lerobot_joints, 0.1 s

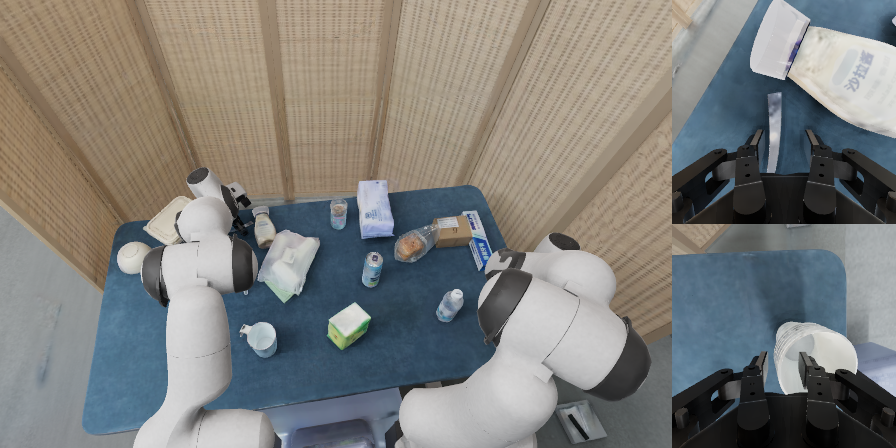R joints -17 4 -24 -146 -6 143 8, 318 -545 106, -12 0 -99, -99 0 12, 32. L joints -1 48 9 -89 -28 138 34, 712 307 21, 10 -19 -98, -80 -60 3, 40. Camera -92 18 1185, 57 -4 -82, -5 -100 1
{"right_j1.pos": -17.1, "right_j2.pos": 3.8, "right_j3.pos": -24.1, "right_j4.pos": -145.5, "right_j5.pos": -5.6, "right_j6.pos": 143.5, "right_j7.pos": 8.4, "right_grip.pos": 38, "left_j1.pos": -0.8, "left_j2.pos": 48.0, "left_j3.pos": 9.2, "left_j4.pos": -89.1, "left_j5.pos": -27.5, "left_j6.pos": 138.3, "left_j7.pos": 33.8, "left_grip.pos": 47}

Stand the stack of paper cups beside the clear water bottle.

{"right_j1.pos": -17.4, "right_j2.pos": 5.8, "right_j3.pos": -23.8, "right_j4.pos": -145.2, "right_j5.pos": -3.5, "right_j6.pos": 145.8, "right_j7.pos": 6.2, "right_grip.pos": 12, "left_j1.pos": -1.9, "left_j2.pos": 50.0, "left_j3.pos": 10.5, "left_j4.pos": -86.8, "left_j5.pos": -25.8, "left_j6.pos": 138.8, "left_j7.pos": 32.6, "left_grip.pos": 47}
